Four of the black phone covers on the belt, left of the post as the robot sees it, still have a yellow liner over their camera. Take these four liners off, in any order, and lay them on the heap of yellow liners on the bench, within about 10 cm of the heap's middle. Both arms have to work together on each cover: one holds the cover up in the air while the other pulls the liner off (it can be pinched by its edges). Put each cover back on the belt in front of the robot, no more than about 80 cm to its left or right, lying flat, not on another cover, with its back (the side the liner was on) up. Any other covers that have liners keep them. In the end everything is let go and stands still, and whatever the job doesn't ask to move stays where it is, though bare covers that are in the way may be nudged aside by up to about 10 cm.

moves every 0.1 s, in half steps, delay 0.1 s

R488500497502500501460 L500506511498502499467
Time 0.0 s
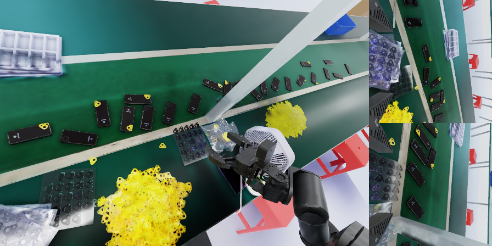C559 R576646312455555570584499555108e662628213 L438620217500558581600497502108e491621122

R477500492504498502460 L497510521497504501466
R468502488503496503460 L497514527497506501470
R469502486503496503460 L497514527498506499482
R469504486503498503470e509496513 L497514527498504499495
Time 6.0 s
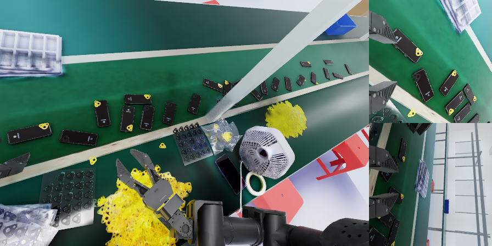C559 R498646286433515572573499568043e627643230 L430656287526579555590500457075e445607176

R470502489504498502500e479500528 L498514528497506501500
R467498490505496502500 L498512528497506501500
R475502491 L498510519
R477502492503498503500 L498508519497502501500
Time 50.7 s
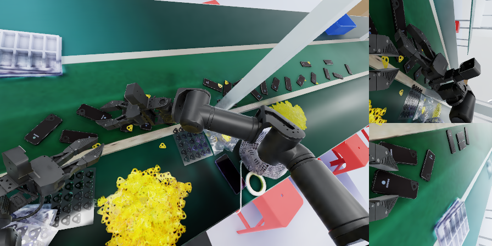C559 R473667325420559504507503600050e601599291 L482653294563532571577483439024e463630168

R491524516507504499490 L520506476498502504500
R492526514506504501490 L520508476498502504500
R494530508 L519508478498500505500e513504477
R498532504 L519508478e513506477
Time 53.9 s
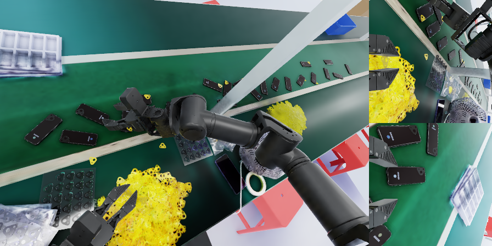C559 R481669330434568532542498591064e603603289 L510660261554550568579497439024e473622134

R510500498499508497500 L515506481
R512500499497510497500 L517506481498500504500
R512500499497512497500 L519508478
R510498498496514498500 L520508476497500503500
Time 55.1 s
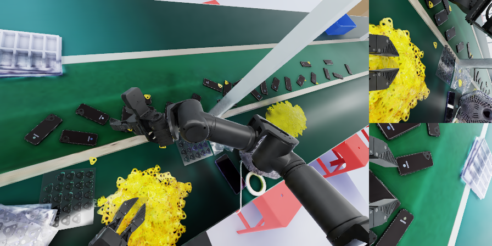C559 R489669330450575544564498577064e602606287 L518667253551555566579501439025e476618127

R513502499495514498500 L500502500500500500516
R512500499495512498500 L503500499500500500507
R513498501496512498500 L503490499
R515502500497514497500 L502480501
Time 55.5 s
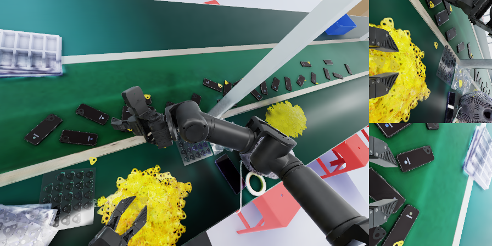C559 R492669330456577546571498571064e601607286 L518667253550555567580500439041e476618127

R510502498496512498500 L499474506503498499500
R503500497496508500500 L498476510
R506502501498506499500 L496480514503496497500
R504502502 L495478520506496496500e514514504
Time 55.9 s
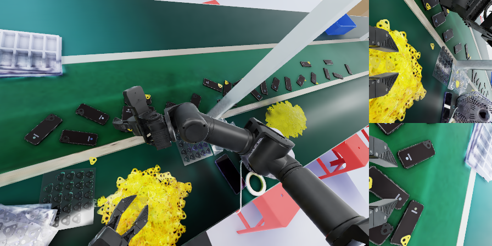C559 R494669330460579548575498566064e601608286 L518663254550554567580500440041e476618127

R503502499498502499500e499490506 L495480522507496494500
R503500499498504499500e501490507 L494482524507496494500
R506500507 L491484525507494494500
R505500504498504499500 L493484525509494495500
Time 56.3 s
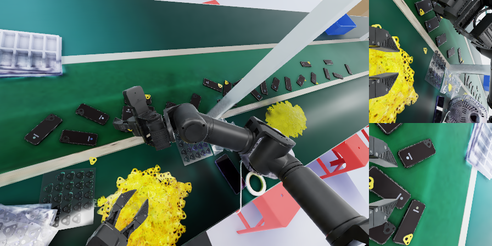C559 R494669330462579548577499564064e600607286 L517659258550549571582500443041e478621128

R505500502 L495486526509494495500
R503498503 L496490523506494496500
R503500503500504500500 L496488523506494496500
R505500502 L496486524507494494500
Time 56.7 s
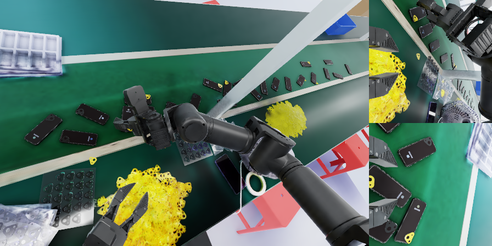C559 R495669330463580548578498563064e600607286 L516656263548544576584501446041e481624130

R504500500498504499500 L495486526507494494500
L495486526509494495500
R502500501498504499500 L495486526509496495500
L494490524507496494500
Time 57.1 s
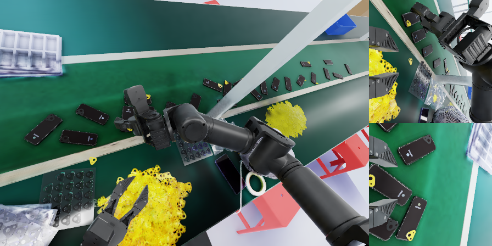C559 R496669330465580548579498561064e600607286 L515653268547538580586501449041e483626132

R502500501499504502500 L495490522506496496500
R504500500 L498490519506496496500
R504502500e501490507 L499494513
R504500502498502499500e499486508 L498496510503496497500
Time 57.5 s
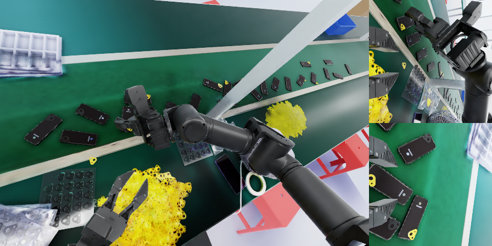C559 R497669330465580548580499560064e600607286 L514651272546533583587500451041e484629134

R503498503501502498500 L497494512
R503498503 L498494514503498497500
L498496510
R504500500498504499500 L499498508503498499500
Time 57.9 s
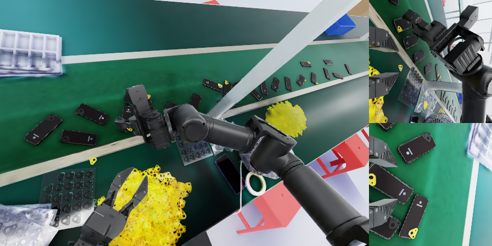C559 R497669330466580548581499559064e600606287 L513650274545531584588500453041e485630135

R506500501499506497500 L500496509503498499500
R504500500498508499500 L500496511503498497500
R504500500498506499500 L498496510503498497500
R504500500498506499500 L499496508
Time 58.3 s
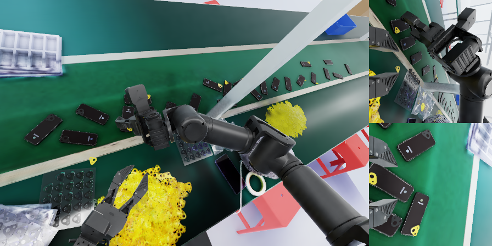C559 R498669330468581549583498556064e600606287 L513649276544529585589500454041e486631136

R504500500 L499496508503498499500
R503502499498504499500e500492504 L499496508
R504502500496504498500e499490506 L499498506503498499500
R507498503 L499498506
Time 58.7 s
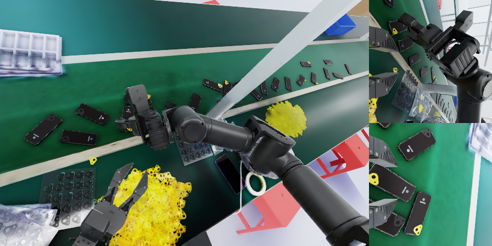C559 R498669330470582549584499554064e600606287 L513648277543527586589501455041e487632137

R506498505500504500500 L500500504
R505498502 L499500506501498498500
R503500499498504499500 L499500506
R504500500 L499498506503498499500
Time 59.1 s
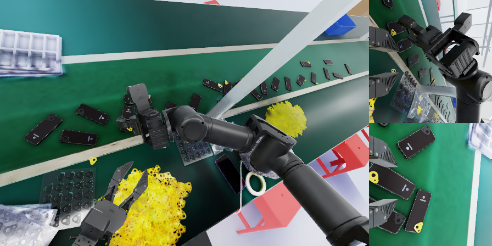C559 R499669330471582549585499553064e600606287 L512647278542526587590500456041e487632137

R503500499498504499500 L498498505
R504500502 L500500504
R503500499500504500500 L500498504501498498500
R504500500 L499498506
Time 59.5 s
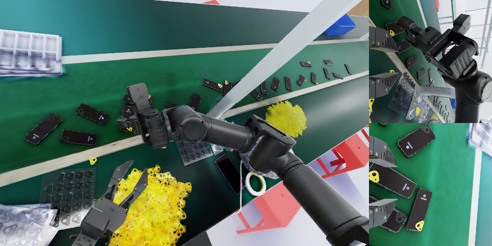C559 R500669331472583549586498551064e599605287 L512647279542525587590501457041e488633138

R503500499498504499500e500492504 L500498504
Re499490506 L500500504503500499500
R503498503
R504500502
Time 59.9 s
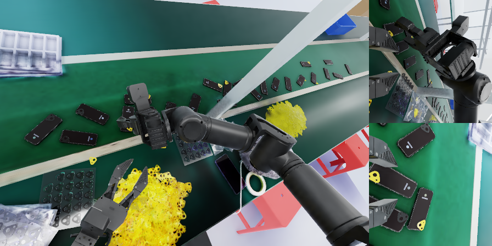C559 R500669330473583549587499550064e599605287 L512646280541523588590500457041e488633138

hold
hold
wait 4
R496502509500514500500
R493504516500526500500
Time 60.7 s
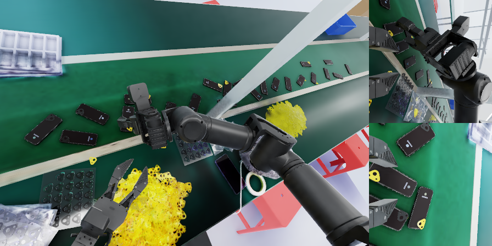C559 R501669331475583550588498547064e598605287 L512647280542523588590500457041e488633139

R486508516499530502500
R485508518499532502500
R488512517500530500500
R489514515500526500500
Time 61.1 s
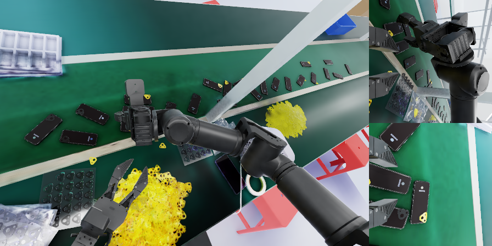C559 R499670335485583554596499528064e590606283 L512647280542523588590500457041e488633139

R493518510500518500500
R495520506500512500500
R498522504500506500500e484490497
R498524499e491490500
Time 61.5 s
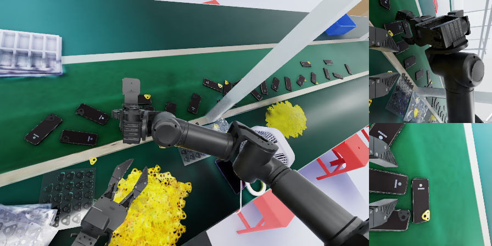C559 R497674336492583555599499516064e584606280 L512647280542523588590500457041e488633139

R502514505
R500510504
R497504501500500500460
R498500499500500500460
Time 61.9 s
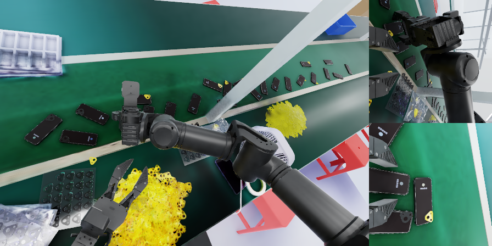C559 R498677336492583555599499516061e583605280 L512647280542523588590500457041e488633139

R500500500500500500460
R502504501500500500460
R502504501500500500460
R500502500498500499460
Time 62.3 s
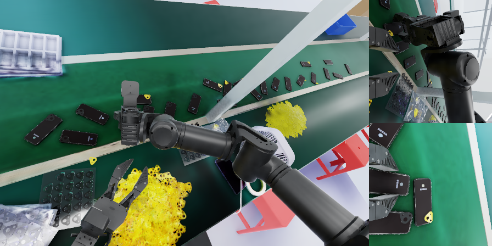C559 R497676336492583555599499516048e582605280 L512647280542523588590500457041e489633138

R500492500 L501500503501492503500
R502480501 L501502507502486505500
R502472495 L507502503502488505500
R497466492500500504490 L506502501501492503500
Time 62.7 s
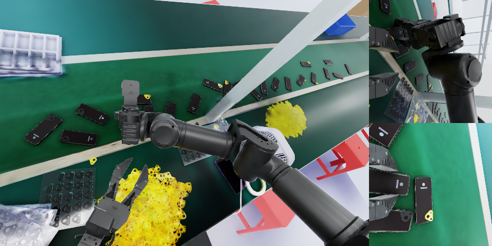C559 R498675336493584554599498516048e583605280 L512647281535523591593504463041e491634138

R498472484 L504500500501494503500
R502478481498498505490e522490519 L502500501501494503500
R503484475496498505490e522490519 L504500502
R504480482498498504490 L504500500500496500500
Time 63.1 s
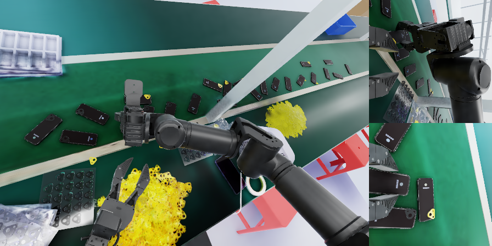C559 R499671332490584553599501516048e587604283 L512647282531523592594506467041e493634137

R504484476498498505490 L502500501501494503500
R506488472496498505490 L502502501501494503500
R507492470496498505490 L504502502499494502500
R504488471495498506490 L504500502499494502500
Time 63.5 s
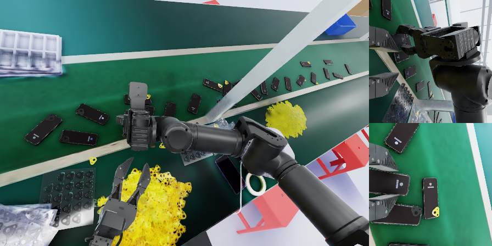C559 R500669328487585551598504517048e592605285 L512648282526523594595508471041e494634136

R504490471495498506490e523494513 L504500500502494501500
R504490477e516488514
R503488479498498504490 L503504499499496502500
R504488476498498505490 L499504502499494502500
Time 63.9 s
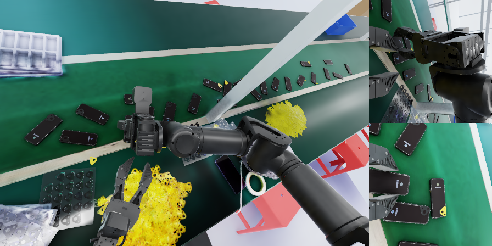C559 R501668322484586548598508518048e596605286 L513647283523523595596509475041e496634136

R506490472498498505490 L504500502499494502500
R506490472496498505490
R506488472496498505490e517490510 L504500500501496503500
R506488472496500505490e517488512 L502502501501494503500
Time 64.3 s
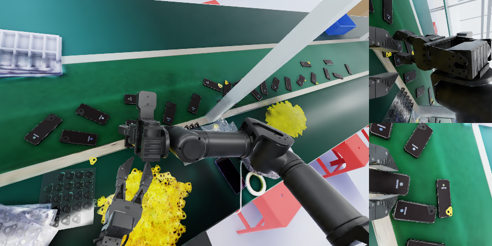C559 R503667317481587545598512518048e599606287 L513648283519523595597511478042e497635136

R505488474498498505490 L504502502500494500500
R503490479
R505492480498498504490 L503502499499496502500
R503490479496498505490e511488509 L500502500
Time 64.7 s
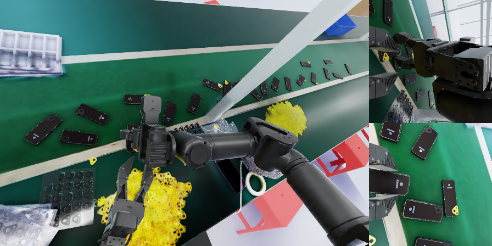C559 R504666312478588543597515519048e603605288 L513648284515523596598512482042e499635136

R502492486e508482512 L503500499500498500500
R500488489 L500500500502496501500
R500486485500498504490 L502500501501496503500
R502486486 L502504501
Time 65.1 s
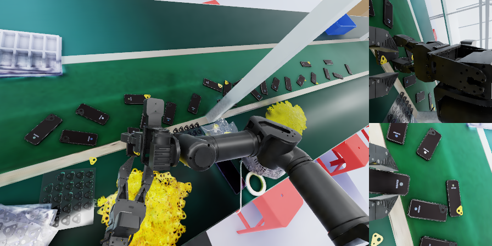C559 R505665309476588541597517519048e604603289 L513648284513523596598513484042e500635136

R503488488498498504490 L499502502499496502500
R501486487e504480511 L499500502501494503500
R500488489e501476513
R499486493501498503490 L503498503501492503500
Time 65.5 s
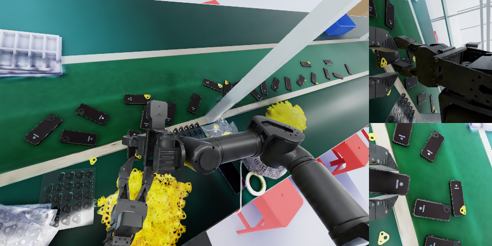C559 R506663306474588539596519519048e606602290 L513649284511523597598514486042e501635136

R499488493 L500502504500490504500
R499490493 L505500504501490503500
R499490493499500502490e498480510 L503502503500490504500
R501490494e500474511 L504502502500492504500
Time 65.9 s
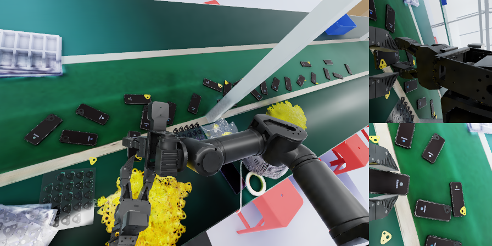C559 R506662304473588539596520519048e607600291 L513649285505523597598517491042e503635136

R499488497 L504500502501494503500e497500503
R498490495499498502490 L501500503501492503500e494502504
R498490495 L501500503500494504500
R497490497 L503500503500494504500
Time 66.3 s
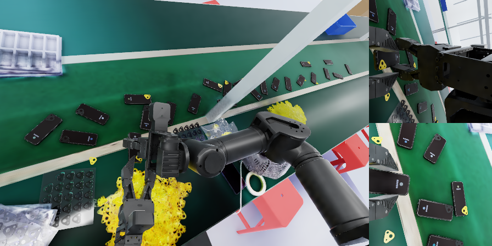C559 R507662303473588538596521519048e607597293 L513649285500523597598518496042e503636136

R497490497e498476510 L500498504501494503500
R499490497e497470512 L501498503
R498488499 L498500504501494503500
R499490497 L498502504500492504500
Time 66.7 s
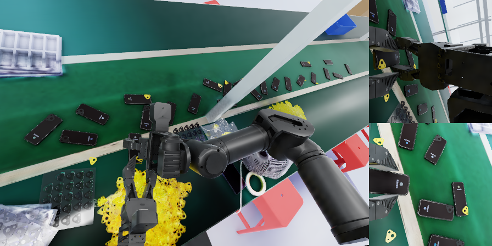C559 R507661302473588538596521519048e607595294 L513649286497523597598520499042e504636137

R498492495499498502490 L503502503500494504500e493502506
R500492496 L501500503501494503500e489502506
R499490497e499476508
R497490497e496472509 L501502503499496502500
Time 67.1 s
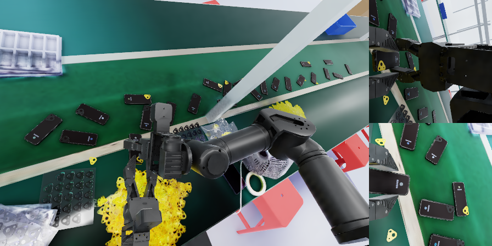C559 R507660301472589537596522520048e607594294 L514649286493523597598521502042e503637138

R498490499 L499502502500494504500
R497492497
R495494496
R496494498
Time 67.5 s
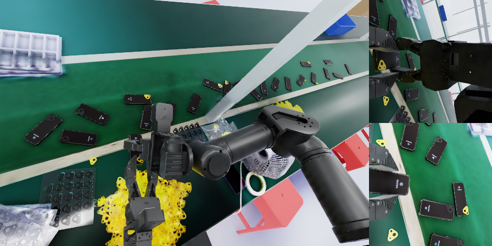C559 R507659301472588537595522520048e607591295 L514649286491523597597523504042e504637138

R496496498
R498496499
R498496499
hold
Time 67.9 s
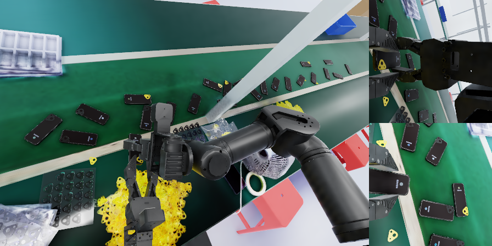C559 R507659301472588537595522520048e606591295 L514649286490522597597523505042e504637138

hold
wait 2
L499506506500500496500
L500512511501498494500
L500510511
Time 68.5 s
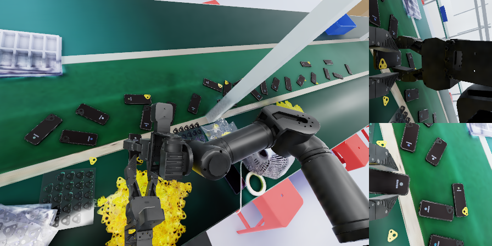C559 R507659301472588537595522520048e606591295 L514650287490523597598521505042e504637139

L499510506502498496500
L500510504e487502505
L498514504502500496500e482500505
L500508504
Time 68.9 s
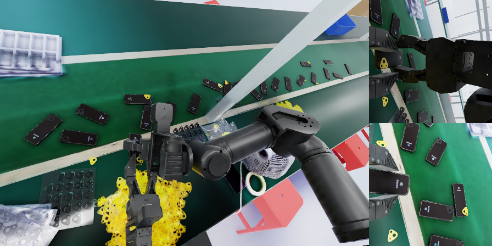C559 R507659301472588537595522520048e606591295 L514653288489522597598519507042e505638140

L500508500
L499510497
L499508497500500500494
L499508497498500499494
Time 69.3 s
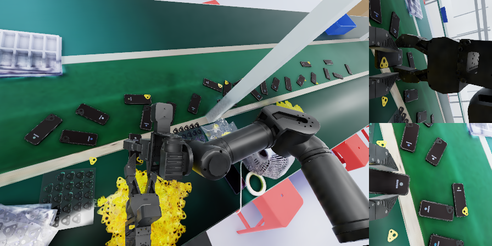C559 R507659301472588537595522520048e606591295 L514653289490521597598518506041e503638140

L499508497497500501488
L499508497497500501488
L501506498498500499488
L502506496498500499488
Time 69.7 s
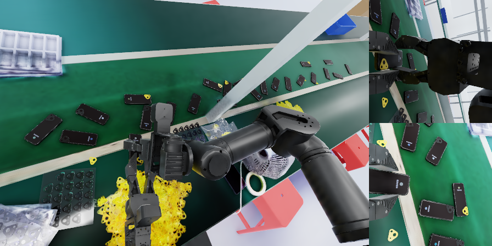C559 R507659301472588537595522520048e606591295 L513653289489521597598519507030e503638140

L501506498498500499488
L501504498500500500488
L501504498500500500488
L501502498500500500489
